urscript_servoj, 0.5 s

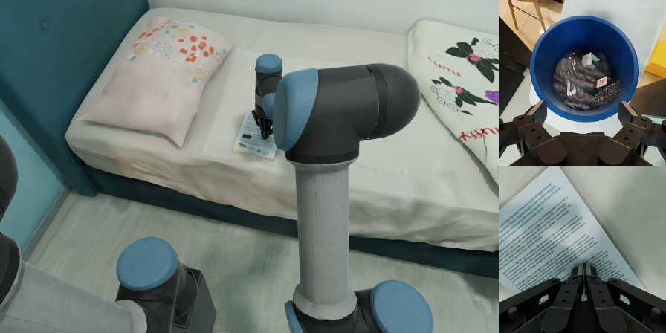R joints -161 -54 93 -129 -90 58, 576 92 34, 0 0 -100, -63 -77 0, 1. L joints -80 -77 72 -110 -84 -12, -266 897 442, -16 39 -91, 92 38 0, 85. Camera -194 1 864, 59 11 -80, 19 -98 0
servoj([-2.8060, -0.9481, 1.6200, -2.2495, -1.5726, 1.0206]) # right
rq_move(252) # right
servoj([-1.4045, -1.3366, 1.2617, -1.9211, -1.4702, -0.2117]) # left
rq_move(1) # left

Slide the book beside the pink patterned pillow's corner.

servoj([-2.7427, -0.8999, 1.5411, -2.2075, -1.5675, 1.0817]) # right
rq_move(255) # right
rq_move(0) # left
